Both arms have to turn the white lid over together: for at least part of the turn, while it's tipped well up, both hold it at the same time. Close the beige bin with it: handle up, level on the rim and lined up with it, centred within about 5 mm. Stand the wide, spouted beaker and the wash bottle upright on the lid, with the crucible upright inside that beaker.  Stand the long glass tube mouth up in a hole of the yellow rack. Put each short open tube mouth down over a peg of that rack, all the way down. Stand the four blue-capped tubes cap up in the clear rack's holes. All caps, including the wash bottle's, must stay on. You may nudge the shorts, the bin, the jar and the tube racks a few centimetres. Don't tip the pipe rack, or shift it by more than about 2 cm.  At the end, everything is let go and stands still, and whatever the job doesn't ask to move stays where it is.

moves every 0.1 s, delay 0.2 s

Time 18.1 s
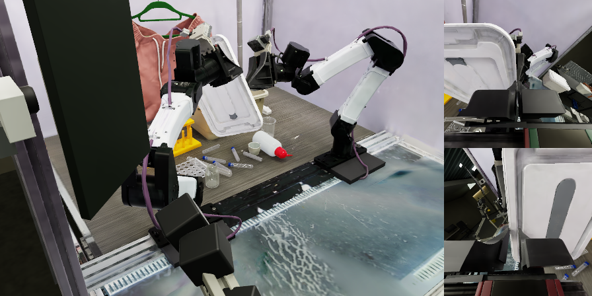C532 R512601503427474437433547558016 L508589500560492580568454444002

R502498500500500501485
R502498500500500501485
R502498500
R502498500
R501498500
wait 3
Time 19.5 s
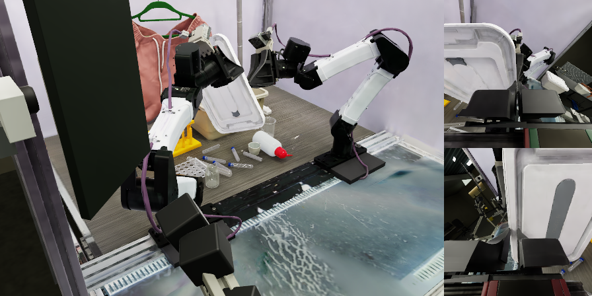C532 R513600503426481436435545562016 L508588499560482578565455439002

R498511500511499487490 L496502497511500490499
R499503500510499490490 L496507498509500491499
R498503500507499492490 L497506499506501493499
R498503500504499494490 L498506500503501495499
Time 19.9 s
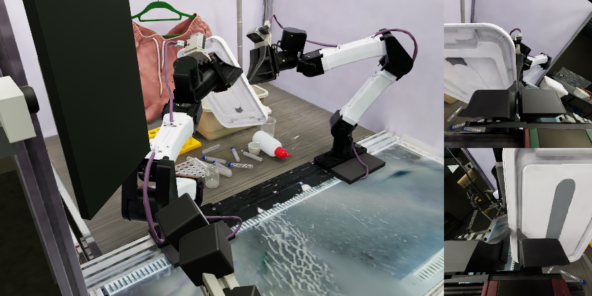C532 R513599503425493434438543566016 L507589498558470576563457435002

R499504500502500496490 L499506501500501497519
R499505500501499497490 L499507501499501498519
R499505500501499497490 L499507501499501498517
R499504499 L500512503496501499500
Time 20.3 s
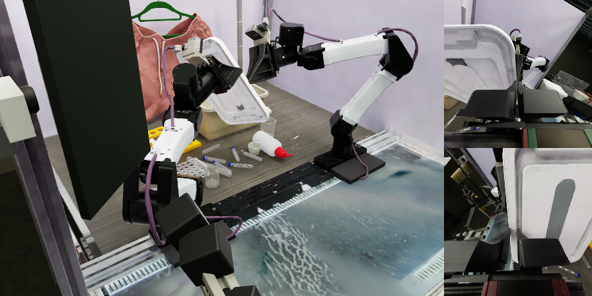C532 R513599503424498435440543568016 L506587497557462573561460432019

R498503499 L501515504495501499500
R498502499 L501514504494501500500
R498502499 L501513504495501500500
L501510503496500500500
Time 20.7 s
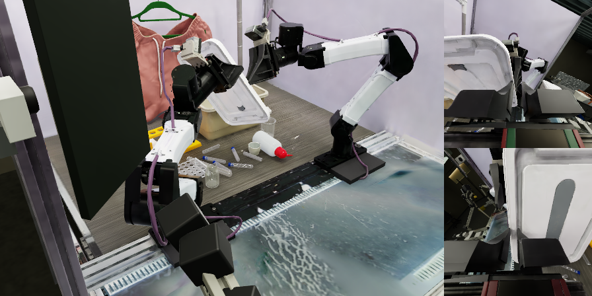C532 R513600503424500435441543568016 L506587497556461573561460431020

L502509503496500501500
L499512491496504501500
R501499498 L496515478495507501500
R501498499 L490518471496506503500
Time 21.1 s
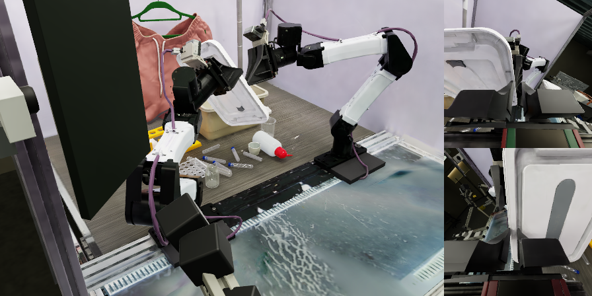C532 R512600504424501435441543568016 L506589498556463574560458432020

R501497500 L486517469497503505500
R504507503506501497490 L488526481492501508500
R507518506513501493490 L490540495484499510500
R507520506513501492490 L496539501483500509500
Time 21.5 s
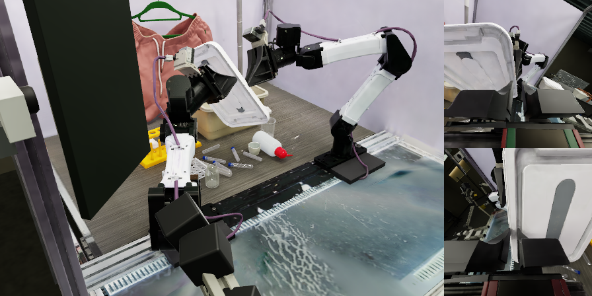C532 R512601503426502433441544568016 L500593490556465575563460434020

R509516512517501490490 L492539502482498512500
R509513517520501487490 L487534501485494516500
R508509528524500485490 L484530499486492520540
R506512538527499484490 L486527496486494522540
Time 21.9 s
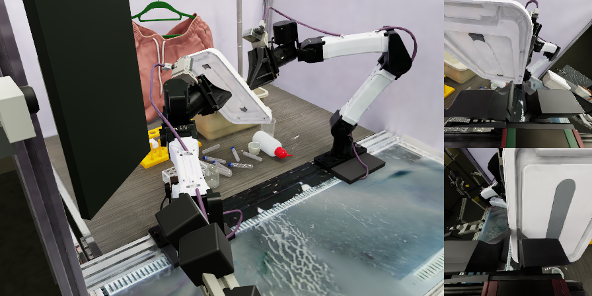C532 R514603504427514433442538572016 L497605492556483581567452443020

R506525547525499482490 L487526497486495521540
R509534550523498480490 L485527500486493519530
R512535545520497481490 L485524501488493517525
R514533543518497483490 L484520501490492516513
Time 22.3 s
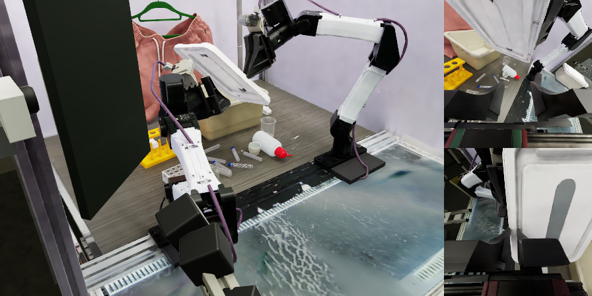C532 R511600517430538440444523579016 L492613492550507586580457457075

R514531541517497486490 L484515501492493516500
R514530543516498487490 L484513501492493516500
R513524532512499490490 L488507501495495513500
R513525532511499490490 L488506501495495513500
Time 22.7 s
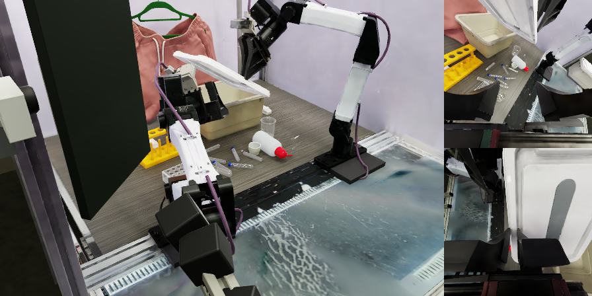C532 R511606530436555446445515582016 L488621493541523588587462469087

R513525533511499490490 L487506501495495514500
R511526540513499489490 L486507502494494515500
R510522533510500490490 L488502502496495513500
R511525531510499489490 L487503502496495513500
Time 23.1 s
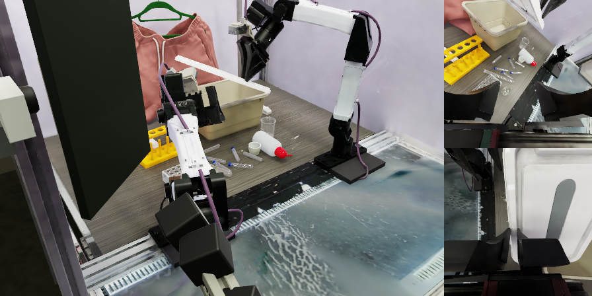C532 R512611539439563452444509583016 L486625493536533587591467475087

R513526531510499489490 L485503503495494513500
R513528538512500489490 L484504504495494514500
R513532543513500487490 L485507504493495515500
R514535542513500485490 L485508504493495515500
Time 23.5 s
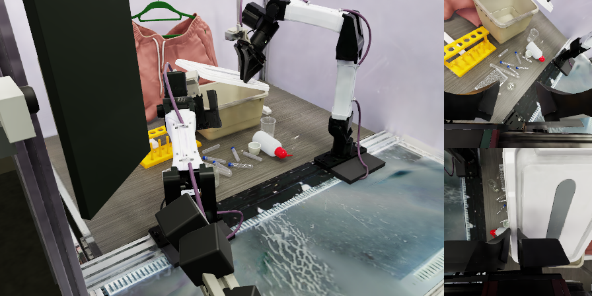C532 R512618550444573460444502583016 L483631493528546584595474483087

R513532537512500486490 L486505504494495515500
R512530533511501486490 L486503504495496514500
R512527530510502488490 L487500505496496513500
R510523527509503489490 L488498505498497511500
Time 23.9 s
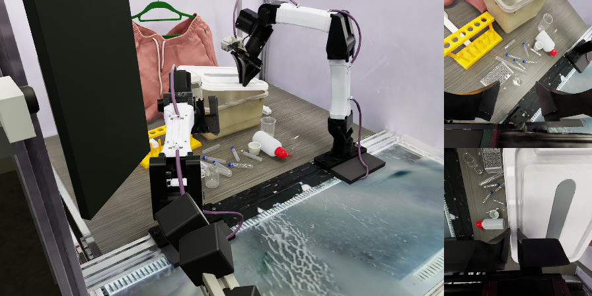C532 R512627562452582470443497582016 L480637493519558579598483489087

R509520524507503491490 L491496505499498510500
R507517522506503492490 L492494505500498509500
R506513517505503494490 L494492504501499507500
R506509512503503496490 L494493505501499507500
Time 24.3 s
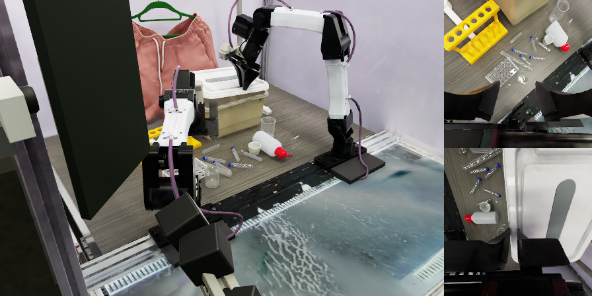C532 R512632568458587476443495582016 L478640493512565575599490493087

R507505508502502497490 L495493505500499507500
R507504505501502497490 L496495506499500507500
R508504505500502497490 L496496506499500507500
R508504504500503497490 L495496506499499506500
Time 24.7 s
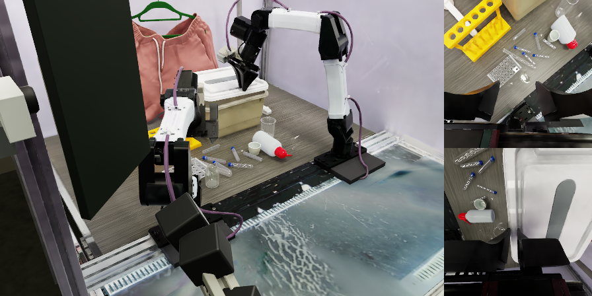C532 R512633570459588479443493582016 L477643493509569572600494494087

R507504504500502497490 L495494506500499506500
R506504502500502497490 L496492505501500505500
R505504499 L497489505502500504500
R504503498 L498487505504501503500
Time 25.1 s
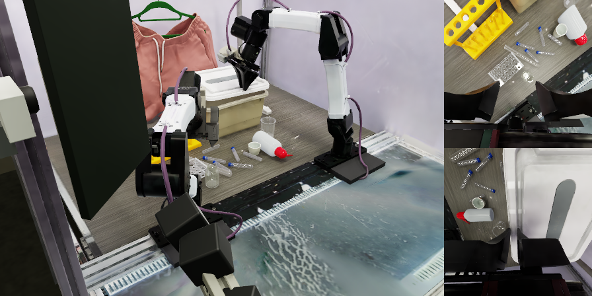C532 R513633571459589480444493583016 L476645493506572569600497495087

R503503497 L499486505504501502500
R503503497 L500486506505501502500
R503503497 L500486506505501502500
R503502497 L500487505504501502500
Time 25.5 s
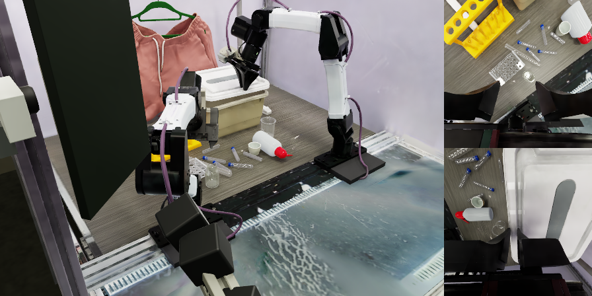C532 R513634571459589481444492583016 L476646493504573568600498496087

R502501497 L499491504503501501500
R502500498 L499495502
R501500498
hold
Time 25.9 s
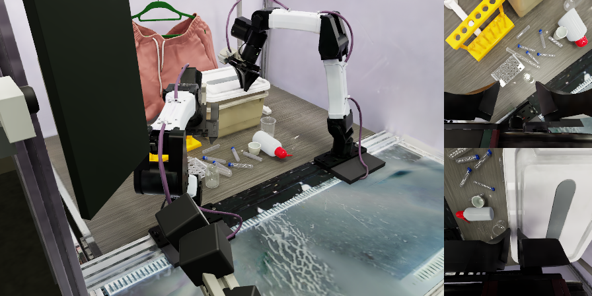C532 R514634571460590481444493583016 L476642494504571570600499495087

hold
hold
hold
hold
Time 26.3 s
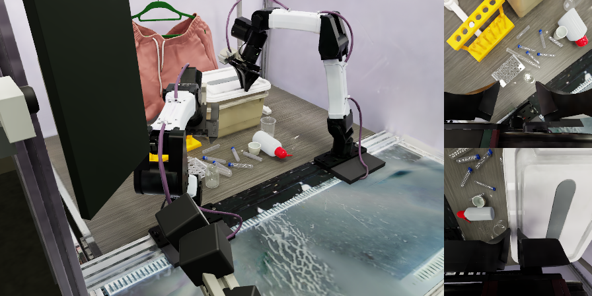C532 R514634571461590480445494583016 L476642494504571571600500494087

R497506501500500502490
R495512503501500504490
R495514503501500504490
R493509505502500505490
R492501506503500506490
R493500505503500506490
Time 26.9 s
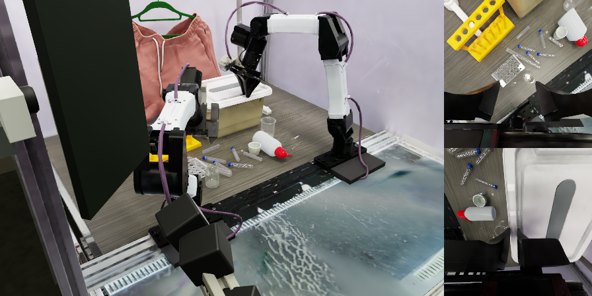C532 R515640570464591478445498583016 L476642494504571571600500494087

R495499503502500505490
R497498502502500504490
R497498502501500503490
R497497502501500503490
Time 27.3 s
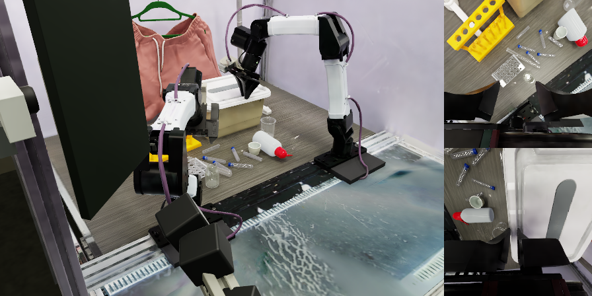C532 R514642571462590479445496583016 L476642494504571571600500494087

R495497503501500503490
R494498503501500503490
R492498503501500503490
R490498504501500503490
R488498504501500503490
R486498505501500503490
R488500504500500501490
R489501504499500499490
R491503504498500497490
R493504503498500496490
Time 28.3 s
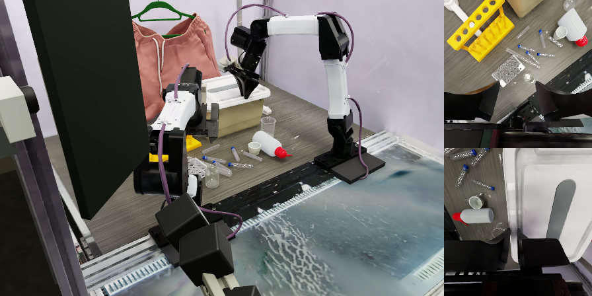C532 R514642571461590479445496584016 L476642494504571571600500494087

R493505503498500496490
R493506502498500496490
R494506502499500496490
R495505502
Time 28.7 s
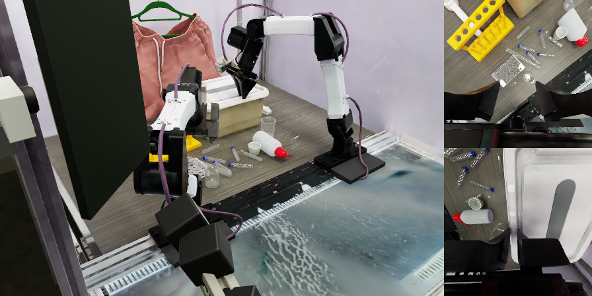C532 R512642572463590478446499584016 L476642494504571571600500494087

R495505501
R495505502
R495505502
R495505502
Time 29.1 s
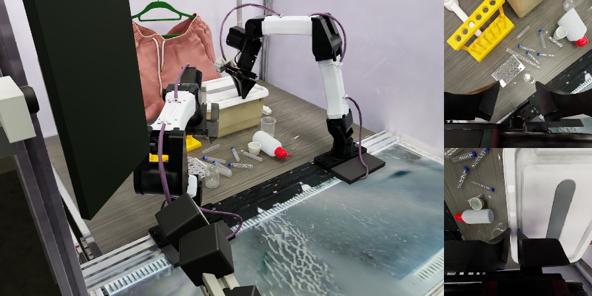C532 R512642572464591477446500584016 L476642494504571571600500494087

R496505502
R496505502
R497504502
R497504502
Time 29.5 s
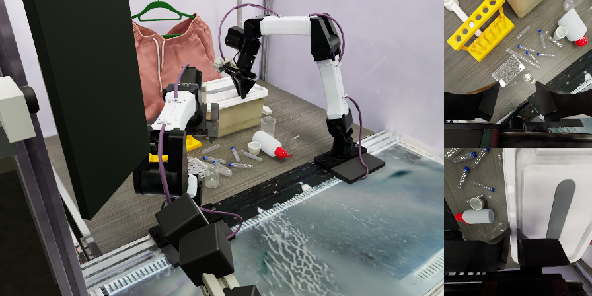C532 R511642572466591476446501584016 L476642494504571571600500494087

R497504502
R498504502
R498504502
R498504502
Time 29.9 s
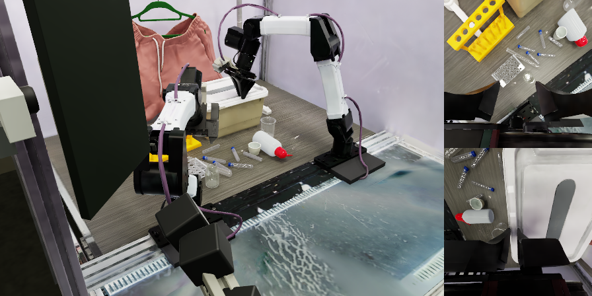C532 R511642572466591477446501584016 L476642494504571571600500494087

R498504502
R498504502
R498504502
R498504502
R498504502501499501514
R498504502501499501511
R498504502501499501510
R501503499
R501503499
R501503499
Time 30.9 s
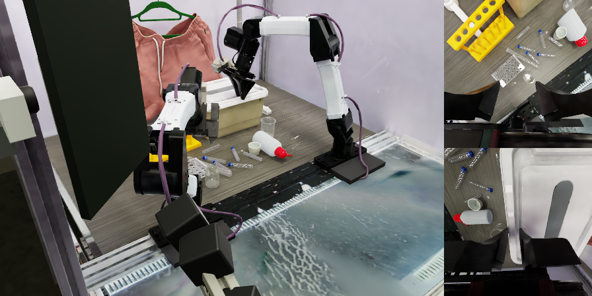C532 R510643572466591478446500584026 L476642494504571571600500494087

R501503499
R501503499
R504494497498499499500
R508486495497499497500
R505477497498500499500
R501469499500500503500
R505467496500506510500
R509468493499512516500
R526474484496517520540
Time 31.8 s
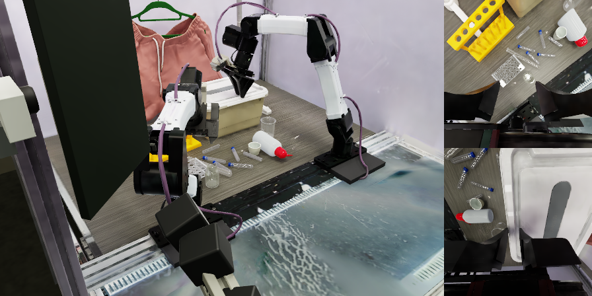C532 R509640574466591478447500585026 L476642494504571571600500494087

R535471479494520524540
R536473483494521527540
R531477488495520528512
R528491491495517525508
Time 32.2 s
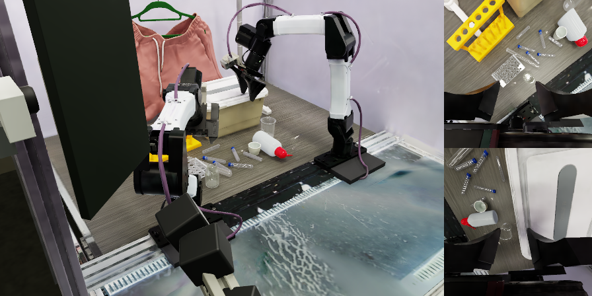C532 R518640569454587482459497591066 L476642494504571571600500494087

R528502493494515522500
R521503495495511519500
R518506497496510518500
R516509498497509518500
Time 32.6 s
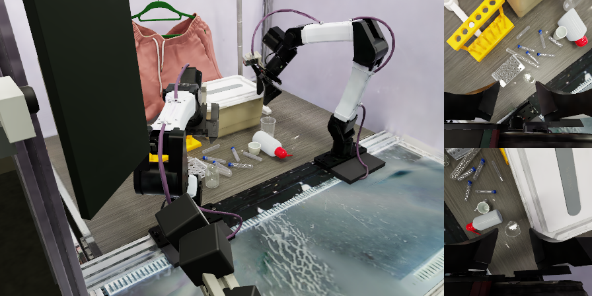C532 R531642567438578491479494598076 L476642494504571571600500494087

R518513498497509518500
R512504497497506515500
R506500498498505514500
R502497499499503513500
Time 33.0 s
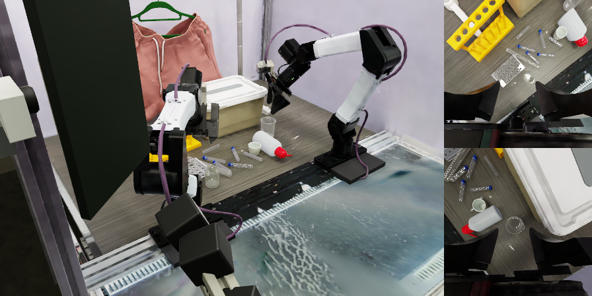C532 R540652568429571498494497600076 L476642494504571571600500494087

R505502497498504512500
R506502497498504510500
R504498497498503510500
R502495497499502510500
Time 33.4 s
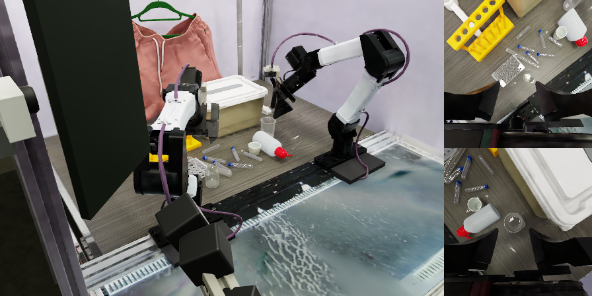C532 R542656569426567501499498600076 L476642494504571571600500494087

R502495496499501509500
R502495495499501509500
R502496495498501508500
R502496495498501508500
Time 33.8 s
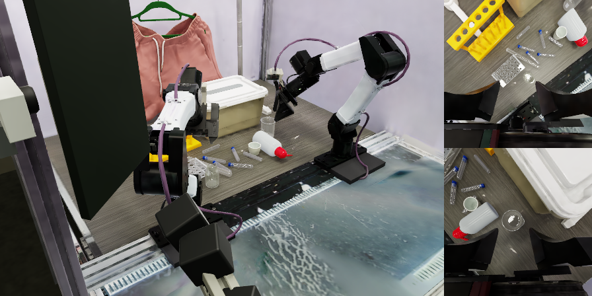C532 R543658569424565503503498600076 L476642494504571571600500494087

R501493495498500507500
R499491495499499507500
R498489494499499507500
R498490494499499506500
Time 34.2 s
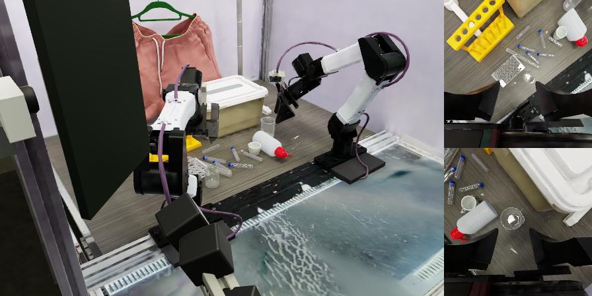C532 R544660569423563505505499600076 L476642494504571571600500494087

R499490493499499506500
R499490493499499506500
R499491494499499505500
R499495495498499503500
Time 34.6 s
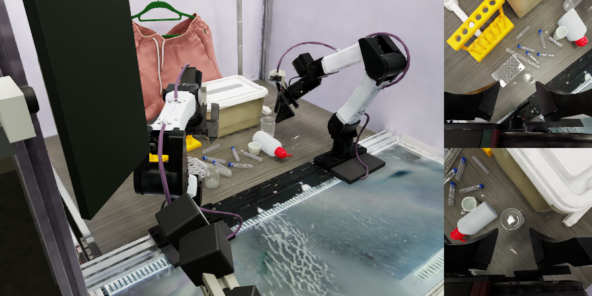C532 R544659569422562505505498600076 L476642494504571571600500494087

R499499496
R500502497
R501502499
R502503499
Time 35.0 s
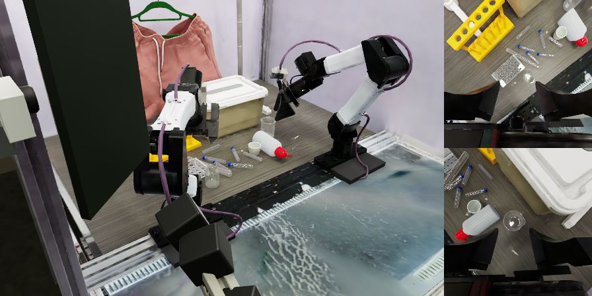C532 R544657568419558504504499600076 L476642494504571571600500494087

R502503499
R501502499
R501502500
hold
hold
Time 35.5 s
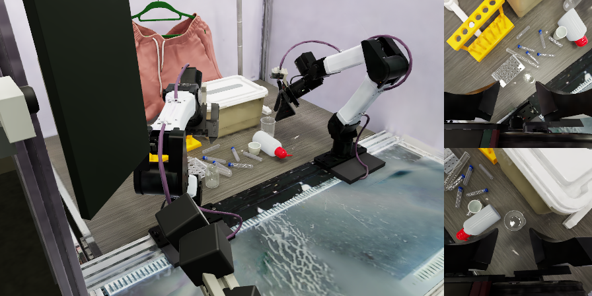C532 R544657568419558504504500600076 L476642494504571571600500494087

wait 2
R500499502
R493503507503501501500
R485508512505502503500
R481515512506502503500
R479520510505502502500
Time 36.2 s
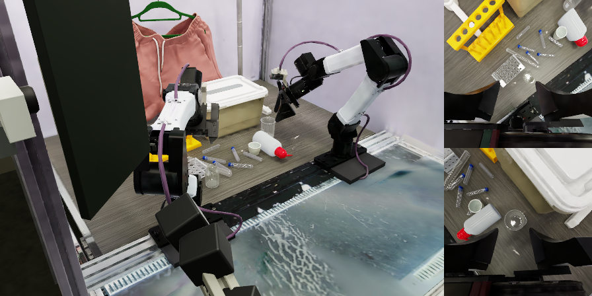C532 R544658568419559503505501600076 L476642494504571571600500494087

R481523505503501501500
R483525503502500500500
R488517503
R492508504503501500500
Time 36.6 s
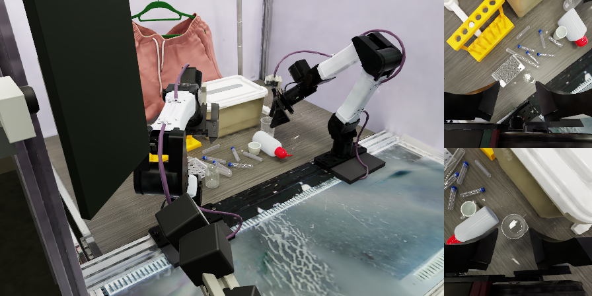C532 R539666568419559502504502600076 L476642494504571571600500494087

R494498507505502501500
R495496507505502501500
R496497505504502501500
R496497504504501501500
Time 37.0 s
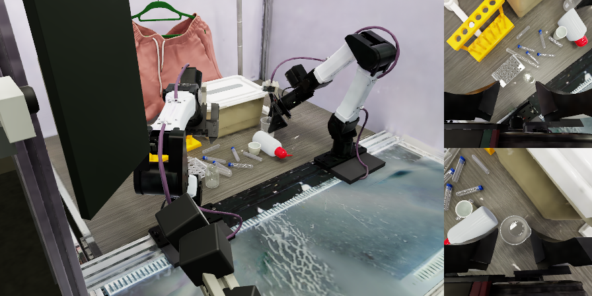C532 R538669568420560501503503600076 L476642494504571571600500494087

R497498503503501501500
R498499502
R500500501501501500494
R500500500501500500494
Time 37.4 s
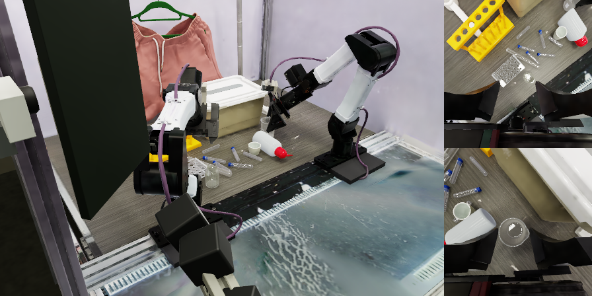C532 R537669569419559503504501600076 L476642494504571571600500494087

R500500500500500500488
R500500499500500500488
R500500499500500500488
R500500499500500500488
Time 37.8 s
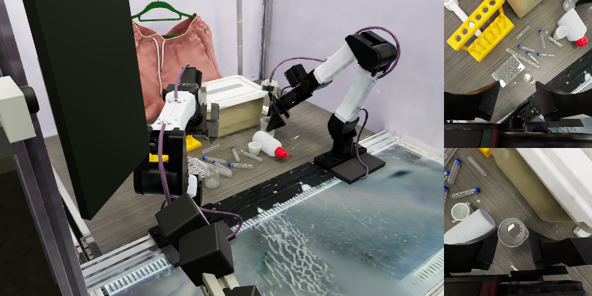C532 R537669569419559504505500600066 L476642494504571571600500494087

R500500500500499500488
R500500500500500500488
R500500500500500500488
R500500500500500500494
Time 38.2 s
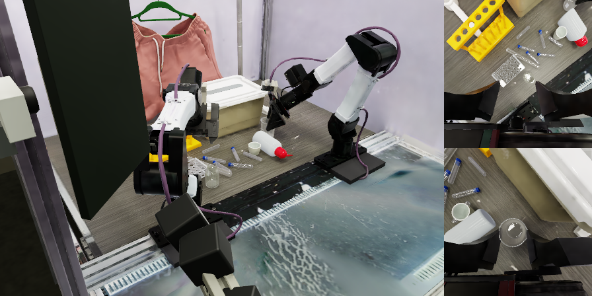C532 R537669569419559504505499600055 L476642494504571571600500494087

R500500500500500500494
R500500500500500500494
R500500500500500500504
hold
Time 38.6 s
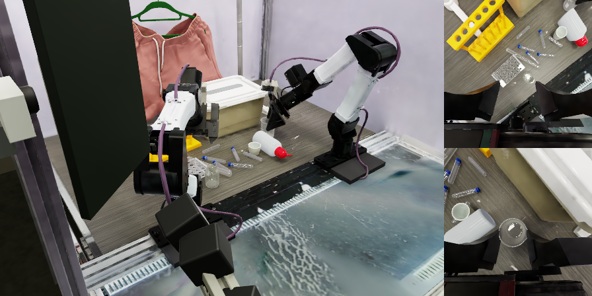C532 R537669569419559504505499600055 L476642494504571571600500494087

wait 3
R506496496498499499500
R512493492496498498500
R516488491495499497500
R517484492495499498500
R513466490495499498500
R510449486495500499500
R503434486496499500500
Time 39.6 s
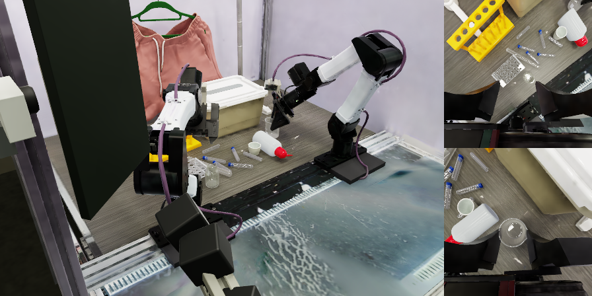C532 R542666567422562504507503600055 L476642494504571571600500494087

R499429487497499500500
R493433490495499499500
R489438491494499497500
R483441500495499497500
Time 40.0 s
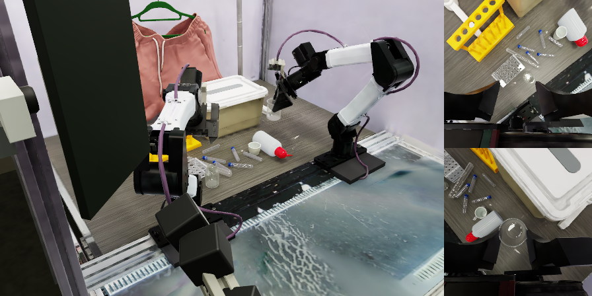C532 R540643566419559506506498600055 L476642494504571571600500494087

R479444508496499498500
R473452523497499498500
R469459533498500499500
R470474538
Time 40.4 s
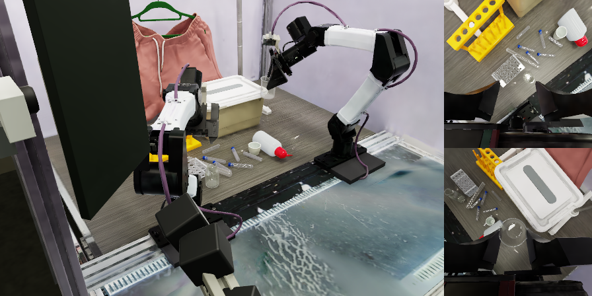C532 R532623569418557504503498600055 L476642494504571571600500494087

R473487538
R476495535499501499500
R476500535
R475502537
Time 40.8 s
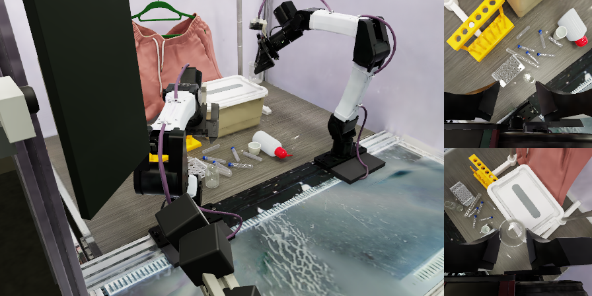C532 R523617580419558503503499600055 L476642494504571571600500494087

R474502539502502501500
R472503540503502502500
R473503537504502503500
R475501534504501503500
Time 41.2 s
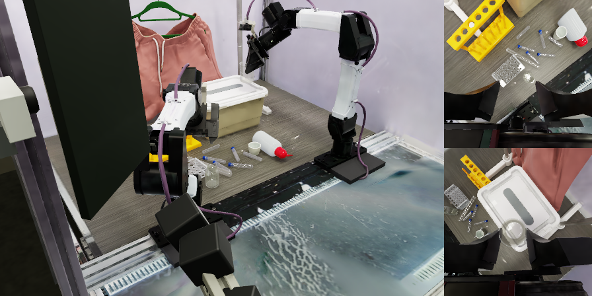C532 R515622591420560502503502600055 L476642494504571571600500494087

R478500529504501503500
R484495522504501503500
R490497515503501503500
R494499509503501503500
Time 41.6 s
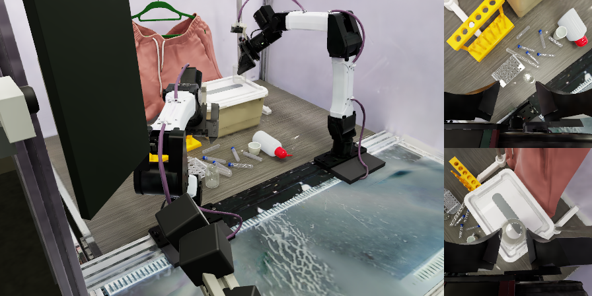C532 R509625597420560503504501600055 L476642494504571571600500494087

R495502507502500503500
R496507506
R498509504
R498509503
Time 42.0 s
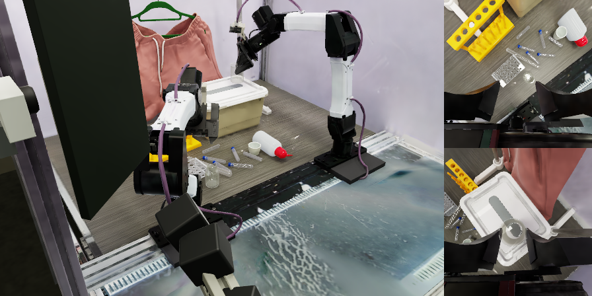C532 R508625599419559504504499600055 L476642494504571571600500494087

R498507503
R499507503500500501500
R499508502
R499505502
